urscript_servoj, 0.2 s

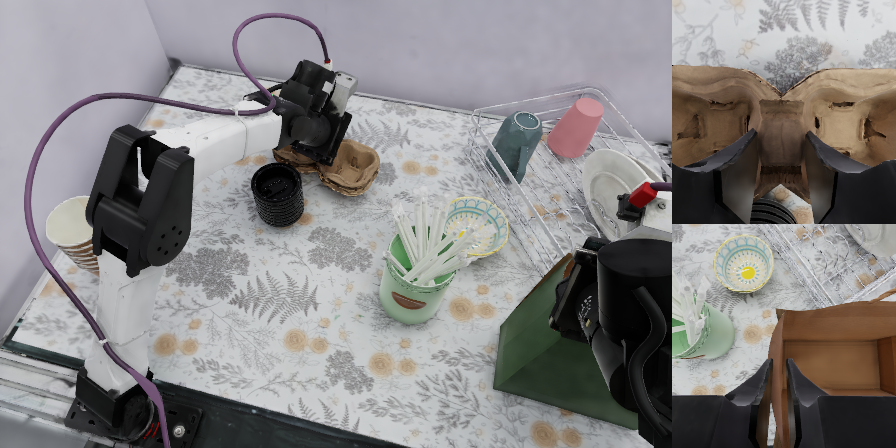R joints 33 51 65 -54 28 23, 233 -232 272, 83 -3 -56, -4 -100 -1, 9. L joints -18 128 101 -24 -1 -1, 531 138 62, 62 -18 -77, -27 -96 0, 34. Camera -31 -23 750, 51 13 -85, 24 -97 0
servoj([0.5698, 0.8962, 1.1407, -0.9365, 0.4832, 0.3940]) # right
rq_move(229) # right
servoj([-0.3205, 2.2311, 1.7700, -0.4178, -0.0253, -0.0213]) # left
rq_move(160) # left

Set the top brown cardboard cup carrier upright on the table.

servoj([0.2998, 0.8207, 1.1057, -0.9123, 0.2693, 0.2036]) # right
rq_move(255) # right
servoj([-0.3209, 2.2053, 1.8515, -0.5265, -0.0258, -0.0213]) # left
rq_move(178) # left
